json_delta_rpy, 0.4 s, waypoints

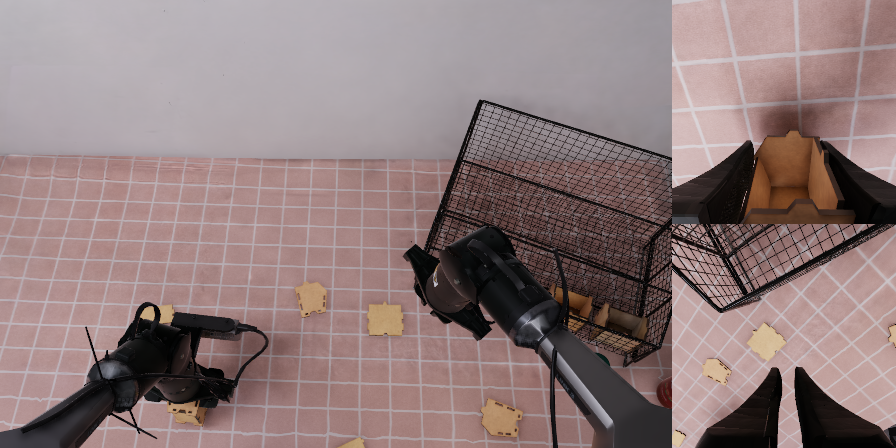R 312 -134 154, 13 7 -99, -75 -65 -15, 12. L 212 218 34, -5 2 -100, -12 -99 -2, 51. Camera 18 8 939, 47 0 -88, 0 -100 1

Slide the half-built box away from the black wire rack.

{"right": {"position": {"x": 0.1, "y": -0.1, "z": -0.2}, "grip": 0.11}, "left": {"position": {"x": -3.0, "y": 56.7, "z": -17.1}, "rotation": {"roll": -1.4, "pitch": -2.3, "yaw": 15.4}, "grip": 0.40}}
